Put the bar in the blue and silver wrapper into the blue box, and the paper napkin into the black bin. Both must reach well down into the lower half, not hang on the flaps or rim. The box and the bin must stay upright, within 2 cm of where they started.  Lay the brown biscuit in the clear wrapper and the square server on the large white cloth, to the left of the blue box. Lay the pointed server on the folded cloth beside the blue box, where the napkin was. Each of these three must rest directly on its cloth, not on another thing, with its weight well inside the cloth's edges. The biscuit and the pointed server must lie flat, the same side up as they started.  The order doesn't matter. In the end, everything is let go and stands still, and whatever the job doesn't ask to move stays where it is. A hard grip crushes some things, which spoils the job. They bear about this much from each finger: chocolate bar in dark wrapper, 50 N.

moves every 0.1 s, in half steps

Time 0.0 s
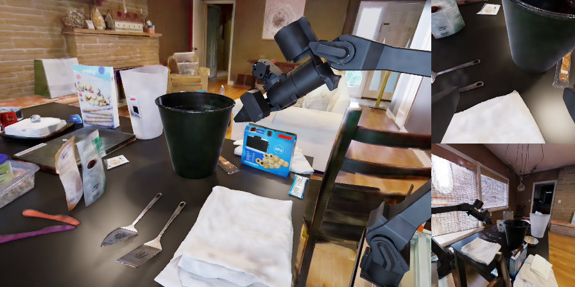C524 R521541390440563549564500577087

R504510508497506500500
R518540532490522497500
R536580563477542494500
R561618583468562492500
R589642590465578492500
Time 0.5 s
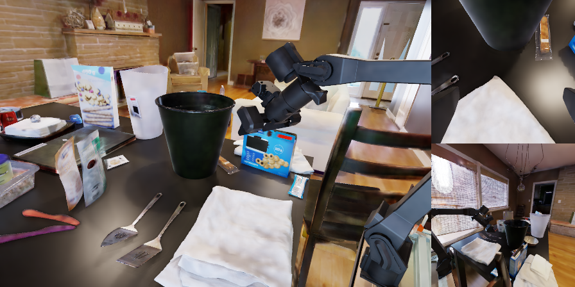C524 R529558403460574554585508552087

R617658585464590491500
R635658566465592492500
R642650541469590493500
R643634518475586493500
R627612500481574492500
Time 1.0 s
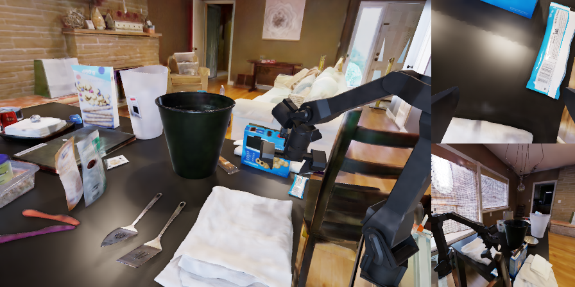C524 R560594417507589545597505475087

R597582489487558494500
R558550488491536495500
R522520495497514497500
R504504498
hold
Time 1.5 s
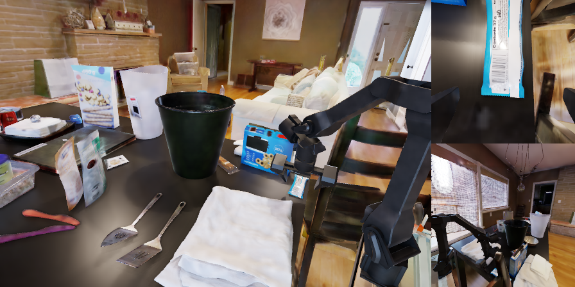C524 R571603416519591538589500455087

hold
hold
R499510507500500500487
R497520513500502500487
R497524516
R498514512
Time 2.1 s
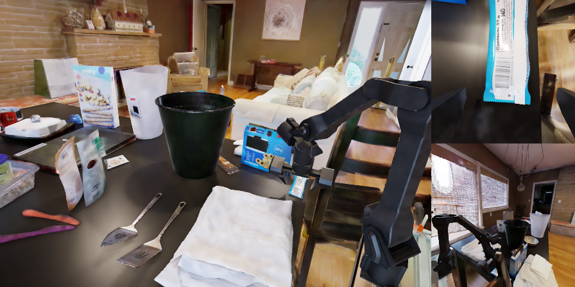C524 R570606418519591538589500454074

R500512510502500501487
R497516510500500500491
R497520510
R500518510
R499508507
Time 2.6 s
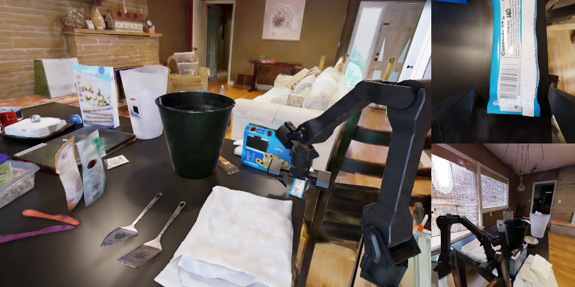C524 R570609420519591537589500454062

R500510503
R500512503
R502514504
R500510503
R500510500
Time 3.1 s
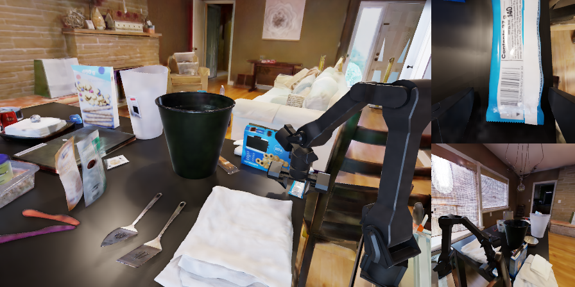C524 R570612421519591538589500454062

R498510499
R500512500
R500508500
R500502500502502501469
R501502498499502502469
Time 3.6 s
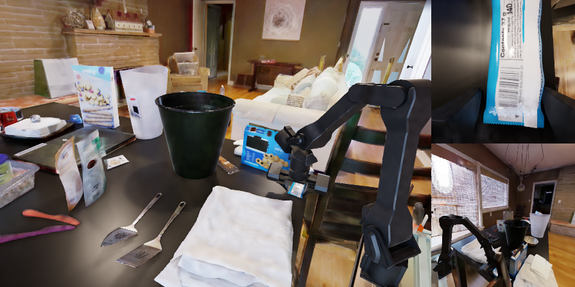C524 R570613421519590538589500454045

R500502497499500502481
R501502498500500500492
R500504497498500499492
R501502498500500500492
R501484498
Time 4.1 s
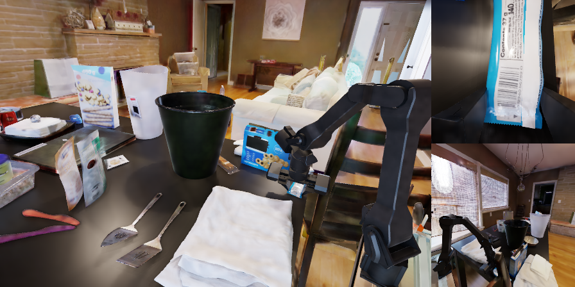C524 R570613421519590539589501454039

R501466498
R497474500
R500490500
hold
hold
R499496489500498500490
